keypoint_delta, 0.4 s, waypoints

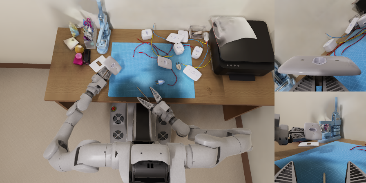R 72 1178 410, -67 11 74, 74 2 67, 98. L -161 1166 604, 49 10 86, 68 57 -46, 12. Camera 1252, 2 94 34, 100 -2 0

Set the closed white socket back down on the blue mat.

R403398616513603434494607465 L500500500492493505508507495
